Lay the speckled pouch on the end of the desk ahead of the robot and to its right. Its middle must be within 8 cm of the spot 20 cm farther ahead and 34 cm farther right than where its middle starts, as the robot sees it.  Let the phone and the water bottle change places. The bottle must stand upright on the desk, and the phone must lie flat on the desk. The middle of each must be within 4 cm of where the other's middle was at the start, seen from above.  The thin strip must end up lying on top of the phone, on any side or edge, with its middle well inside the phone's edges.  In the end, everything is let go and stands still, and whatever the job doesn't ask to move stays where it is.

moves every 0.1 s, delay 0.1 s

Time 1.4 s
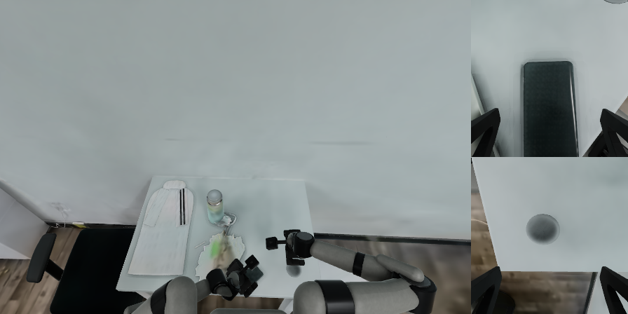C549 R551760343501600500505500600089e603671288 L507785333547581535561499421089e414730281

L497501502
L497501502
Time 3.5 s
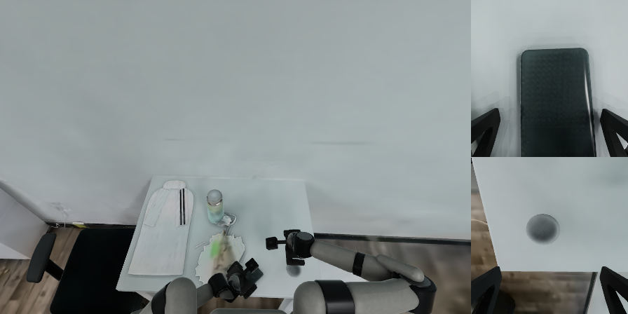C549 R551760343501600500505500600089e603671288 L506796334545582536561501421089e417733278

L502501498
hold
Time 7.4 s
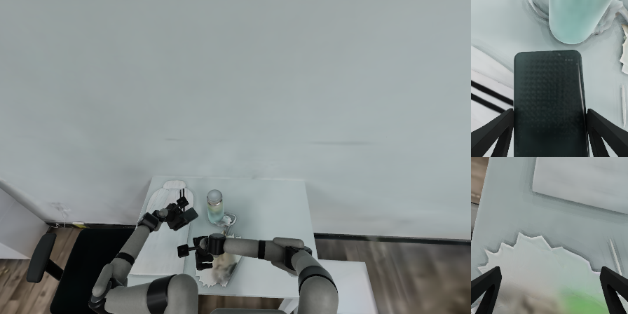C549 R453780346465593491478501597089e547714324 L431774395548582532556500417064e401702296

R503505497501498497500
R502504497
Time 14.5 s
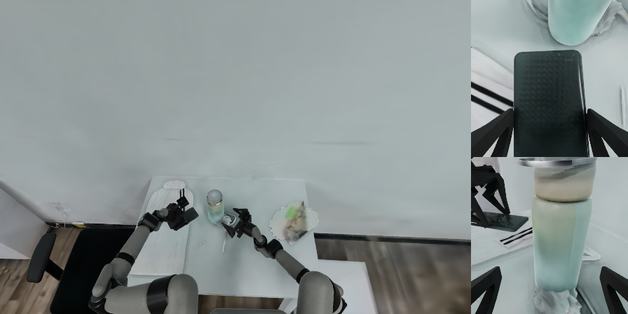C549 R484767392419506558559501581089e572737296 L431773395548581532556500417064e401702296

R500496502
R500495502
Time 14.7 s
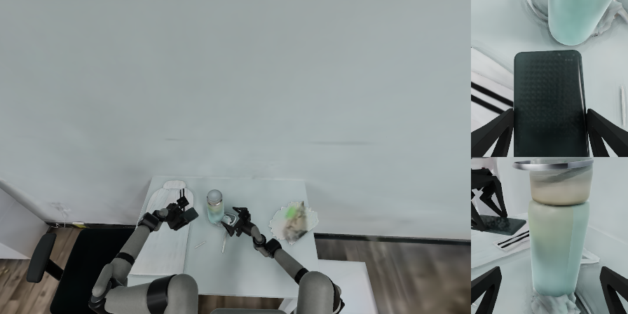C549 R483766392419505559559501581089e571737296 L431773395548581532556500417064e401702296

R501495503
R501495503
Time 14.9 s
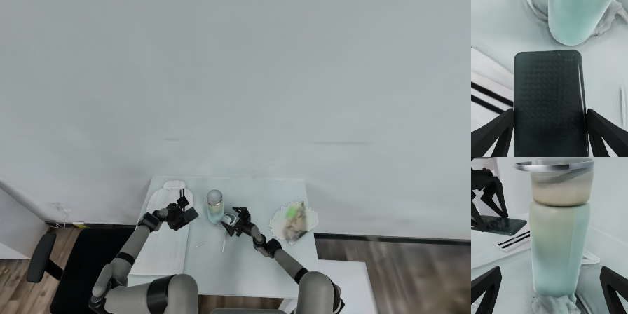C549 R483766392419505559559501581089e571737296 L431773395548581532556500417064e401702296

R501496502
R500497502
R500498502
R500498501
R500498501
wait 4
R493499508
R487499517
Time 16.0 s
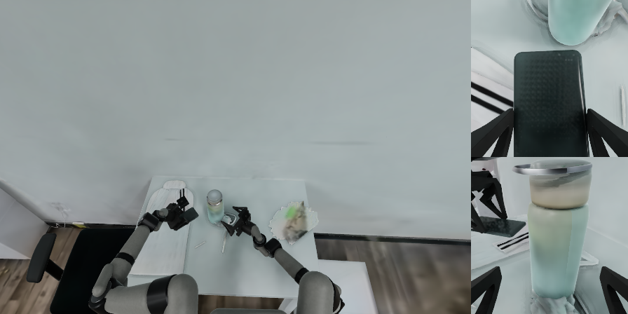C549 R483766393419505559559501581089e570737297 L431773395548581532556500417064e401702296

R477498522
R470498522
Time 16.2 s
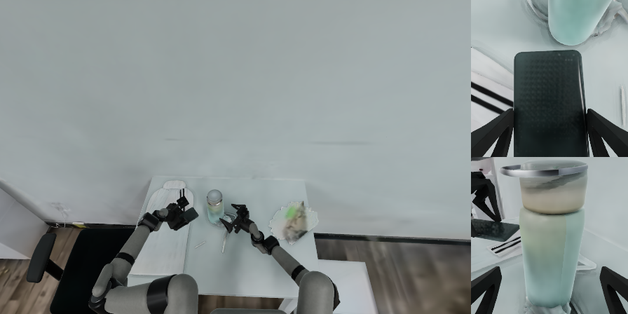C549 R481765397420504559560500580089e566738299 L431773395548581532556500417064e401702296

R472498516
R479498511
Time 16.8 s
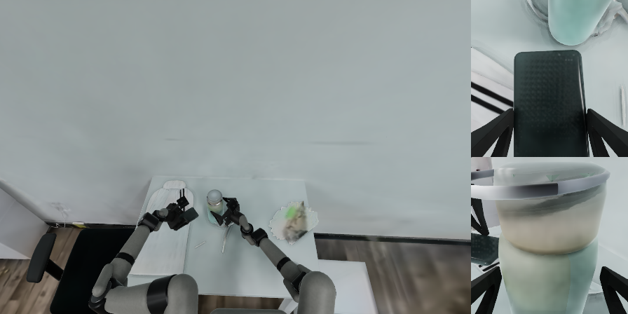C549 R470765406420504559559500580089e554737306 L431773395548581532556500417064e401702296

R489500506
R490499505
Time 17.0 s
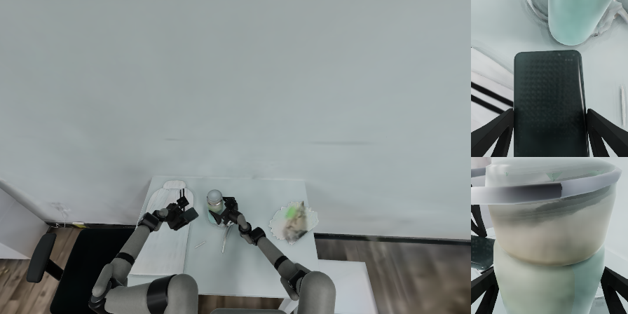C549 R468765407420504559559501580089e552737308 L432773395548581532556500417064e401702296

R493500502
R497501500
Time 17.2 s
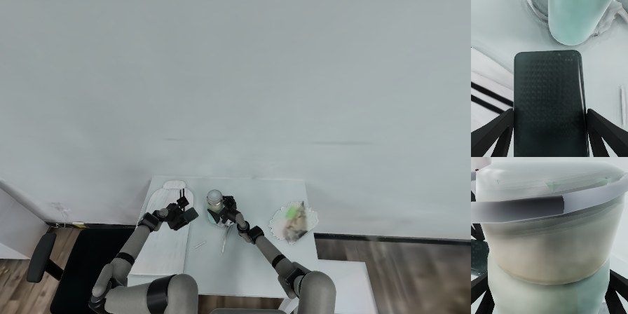C549 R466765408420504559559501580089e550736309 L432773395548581532556500417064e401702296

hold
R500502499
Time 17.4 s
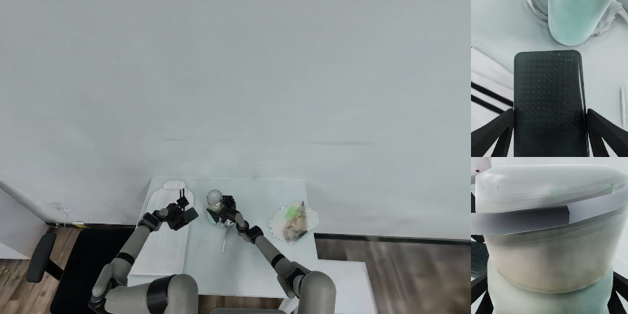C549 R466765408420504559559501580089e550736309 L432773395548581532556500417064e401702296

hold
R499501499
hold
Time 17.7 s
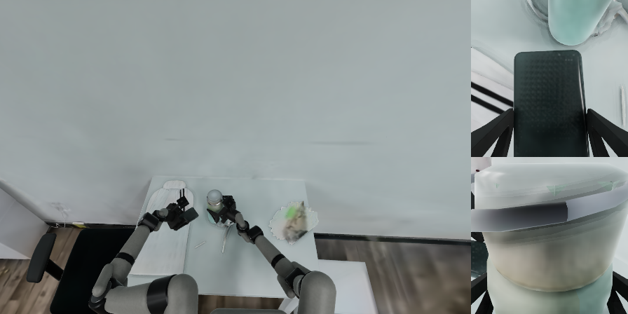C549 R466765408419504559559501581089e550736309 L432773395548581532556500417064e401702296

hold
R500501499500500500460
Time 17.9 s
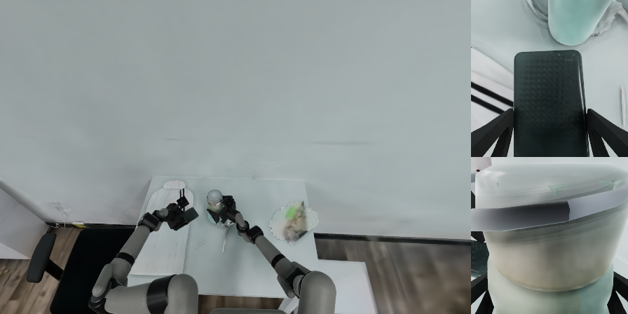C549 R466765408419504559559501581089e550736309 L432773395548581532556500417064e401702296

R500501499500500500460
R500501500500500500460
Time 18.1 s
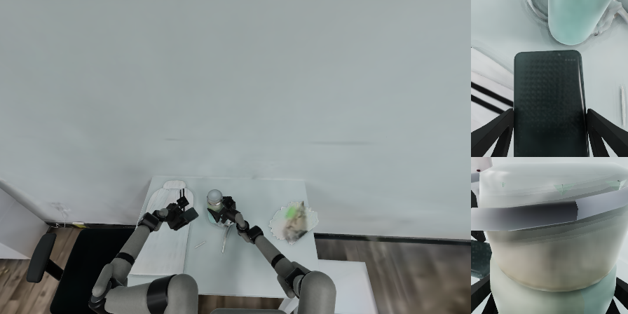C549 R466765408419504559559500581080e550736309 L432773395548581532556500417064e401702296

R500501500500500500460
R500495500500500500460
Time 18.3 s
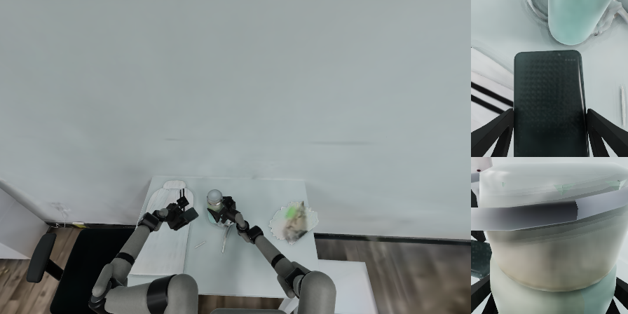C549 R466765408419504559559500581080e550736309 L432773395548581532556500417064e401702296

R500490500
R500477500
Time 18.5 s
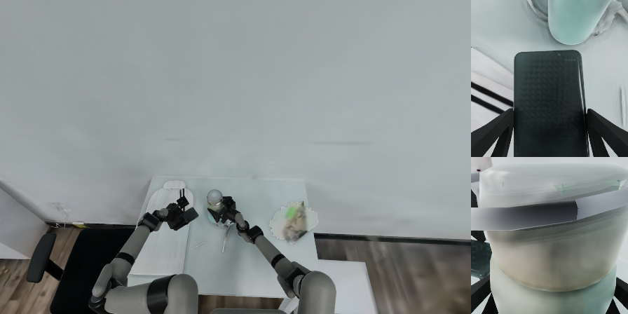C549 R466765408419505559559501581080e550736309 L432773395548581532556500417064e401702296

R500466501
R499463503502501502490
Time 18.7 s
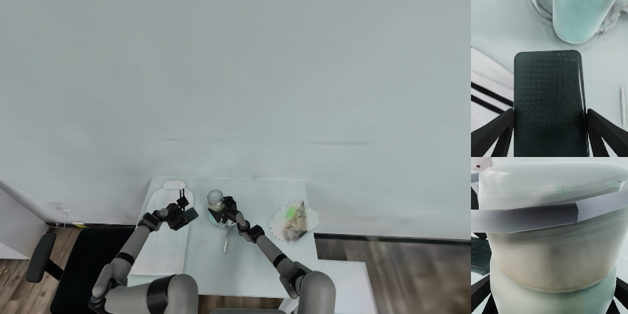C549 R467764407419508558559501581080e552736308 L432773395548581532556500417064e401702296

R497466504503501502490
R498480503
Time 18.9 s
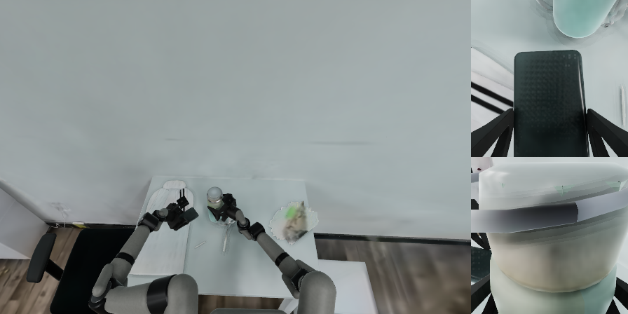C549 R467758408419507559559501581080e555735309 L432773395548581532556500417064e401702296

R498488501
R498490501
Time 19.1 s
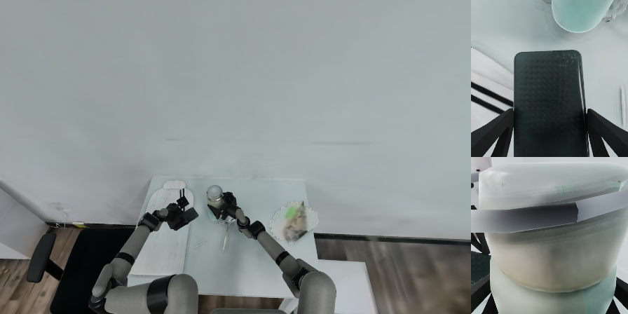C549 R467757408419507559559501581080e555735309 L432773395548581532556500417064e401702296

R497488501502500502490
R497487502502500503490
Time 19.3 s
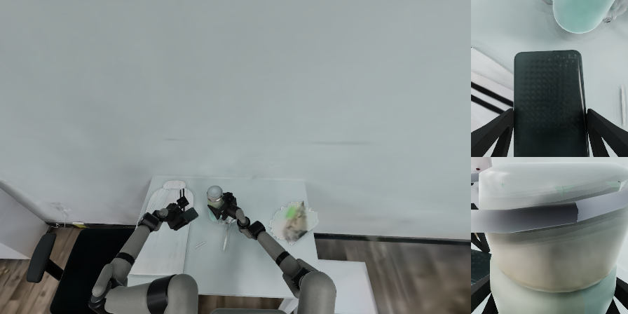C549 R467757408419507559559501581080e555735309 L432773395548581532556500417064e401702296

R497488502502500503490
R497489501
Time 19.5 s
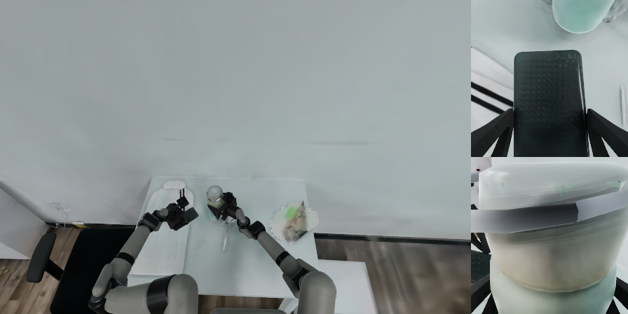C549 R467757408419507559559501581080e555735309 L432773395548581532556500417064e401702296

R497492500
R499495500
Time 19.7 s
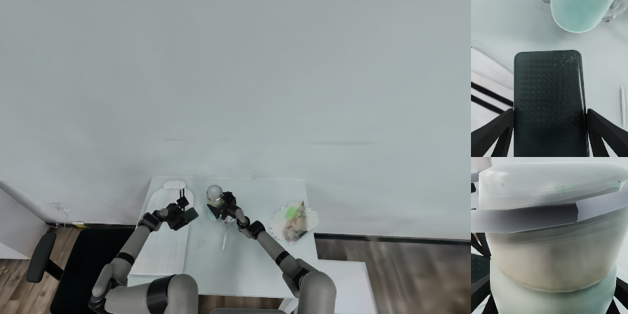C549 R467755408419505559559501581080e555735309 L432773395548581532556500417064e401702296

R499497501
hold
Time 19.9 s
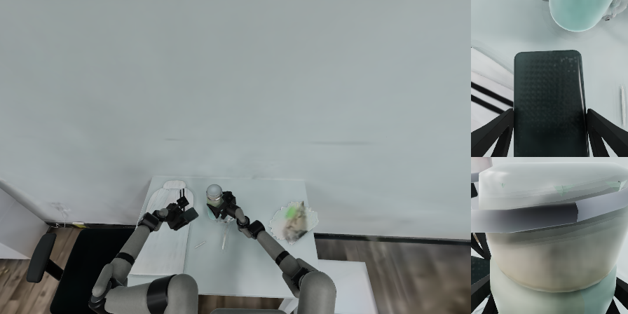C549 R466754408419505559559501581080e555735309 L432773395548581532556500417064e401702296

hold
hold
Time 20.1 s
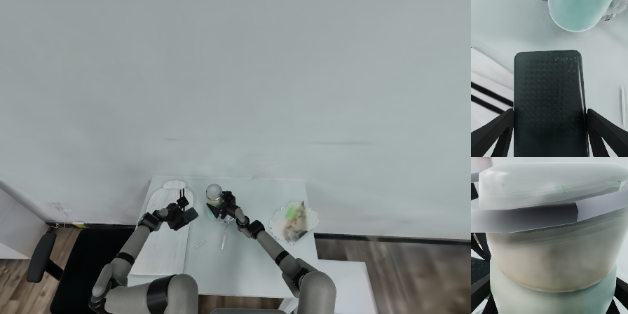C549 R466754408419504559559501581080e555735309 L432773395548581532556500417064e401702296

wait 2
R504501492500499499490
R508502484500497499490
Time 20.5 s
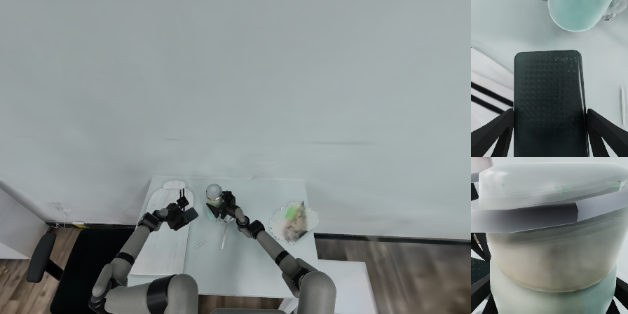C549 R466753408419504559559501581080e556735309 L432773395548581532556500417064e401702296

R516504467499494499490
R522508453498491499490
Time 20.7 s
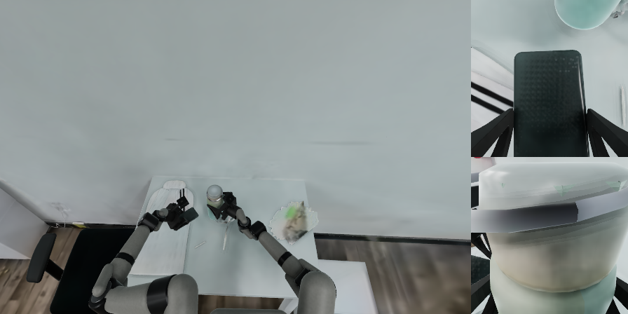C549 R468752404418503557557500582080e560735307 L432773395548581532556500417064e401702296

R527511444499489498490
R529513443499489498490
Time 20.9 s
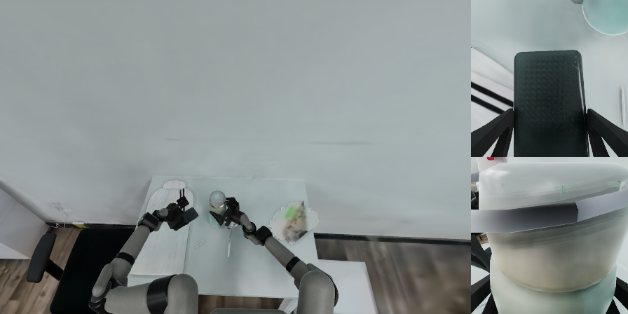C549 R471752394414503551551500586080e568734302 L432773395548581532556500417064e401702296

R528509442499489499490 L509503503
R526508442499488499490 L517506505
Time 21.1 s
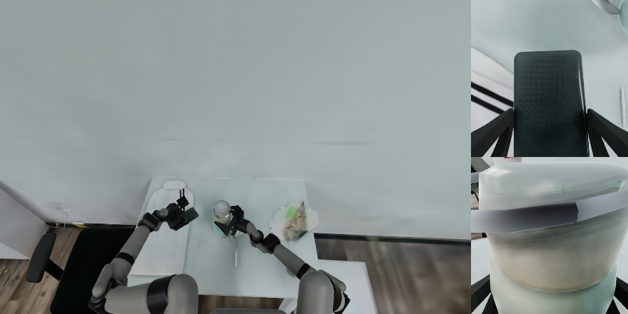C549 R476753383411503545545500589080e577733296 L432773396548581532556500417064e402702296

R527508441499488499490 L534511510
R527508441498488498490 L544516514
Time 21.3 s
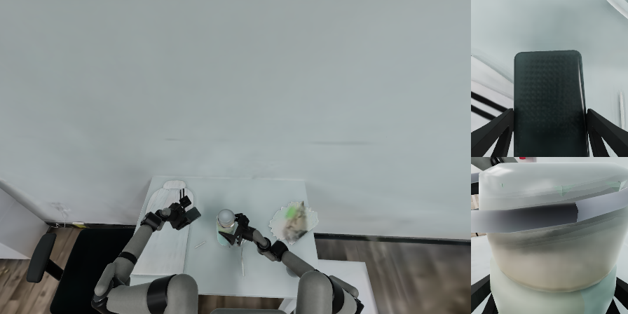C549 R481753371407503538538500593080e584729291 L436775397548581532555500417064e403704298

R527508441498488498490 L551516516
R526507441499488499490 L549515517
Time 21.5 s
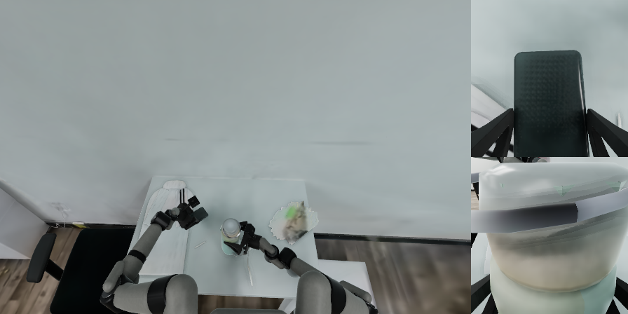C549 R486753360405503530530500595080e591724286 L446778399549581532555500416064e407708301

R526508441499489499490 L547515517
R526509440498489498490 L548515517
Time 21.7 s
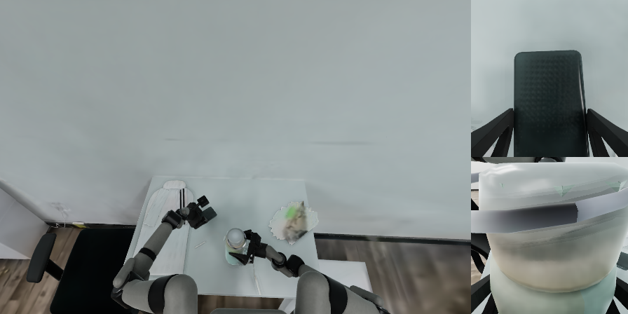C549 R491753349403503523523500597080e597719282 L455782401549581532555499416064e412713305

R521516451498490498490 L546516516
R517522462499492498490 L543519514
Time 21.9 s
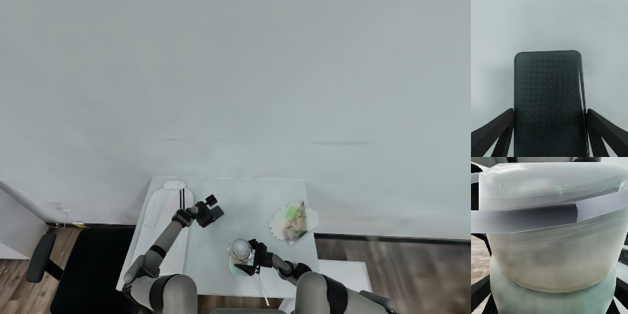C549 R495754339401503517517500599080e601714279 L464785404549581532555500417064e418716308

R509527479499496499490 L525522509
R504529490 L511524504
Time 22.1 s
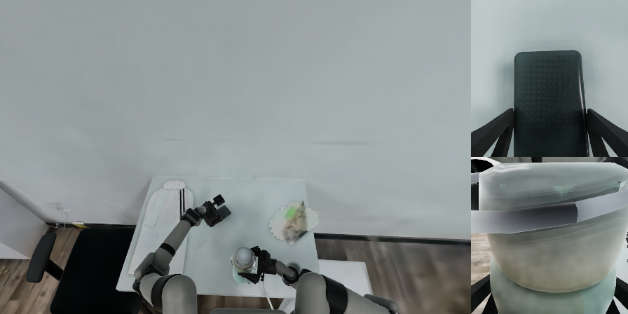C549 R498758333401503513513500599080e602713277 L472789406549581532555499417064e423719311

R499522495 L503519501
R498513496 L499516500
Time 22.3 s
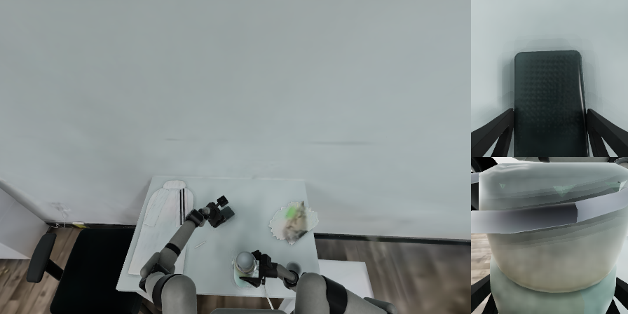C549 R498763332401504512513501599080e601715276 L474793407549581532555499416064e427721313

R499507497 L499508501
R500505496 L501502502
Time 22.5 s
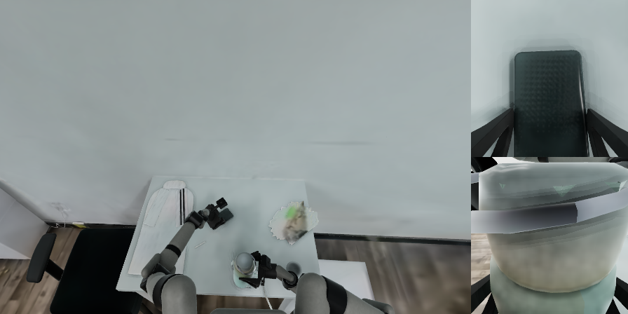C549 R498765332401504512513501599080e600717276 L473796406549581532555499417064e427722312

R500503496
R501503496 L499502500
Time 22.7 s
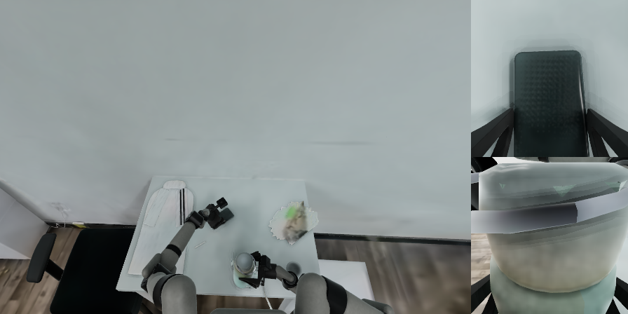C549 R498765332401504513513501599080e600717276 L474796407549581532555499417064e428722313

R501503496
R501503496
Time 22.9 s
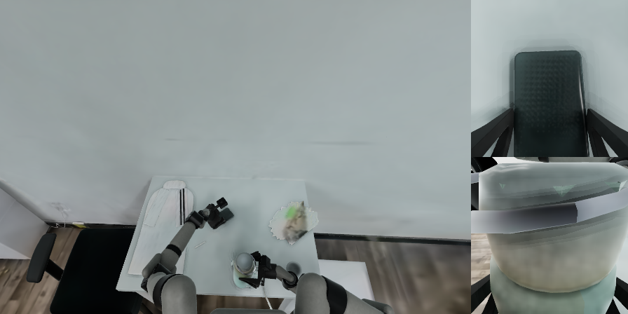C549 R498765332401504512512501599080e600717276 L474796407549581532555500417064e428722313

R501502497
R501502498
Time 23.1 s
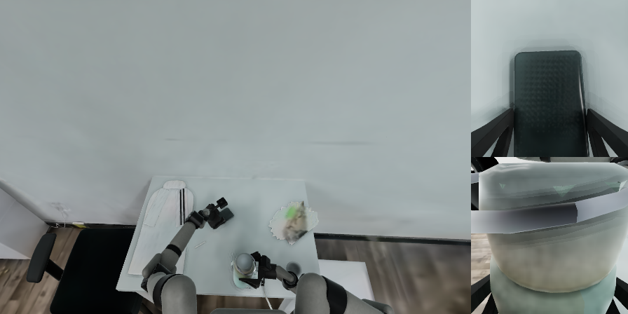C549 R498765331401504512512501599080e600717276 L474796407549581532555500417064e428722313

R501502499
hold
R501501500500500499514 L499500500500500500514
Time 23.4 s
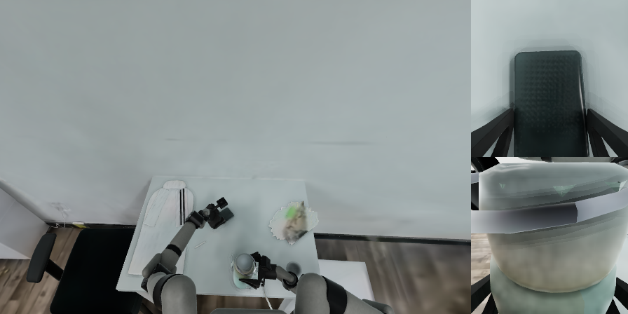C549 R498765331401504511511501599080e600717276 L474796407549581532555500417064e428722313

R501501500500500499512 L499500500500500500513
R508501499499500500511 L499492500500500500512
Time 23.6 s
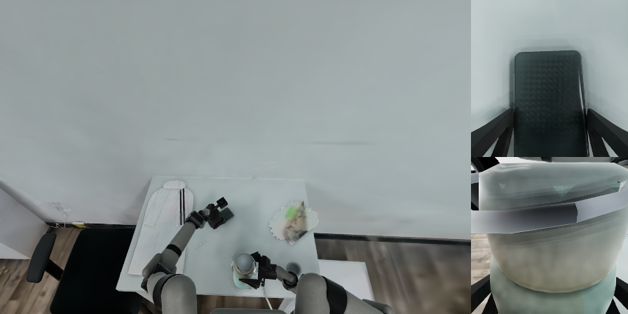C549 R497765331401503511511501599083e600717276 L474796407549581532555500417068e428722313

R517503499 L500483500
R526504498 L497475493499500502500
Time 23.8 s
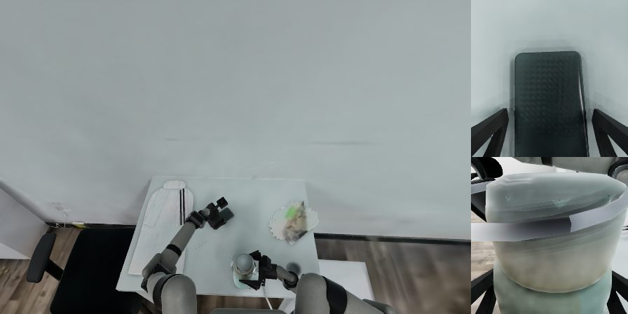C549 R499764331401502511511501599089e600716275 L474794407549581532555500417074e427722312

R532506496 L490473486497500504500
R534506496 L478484469494501508500
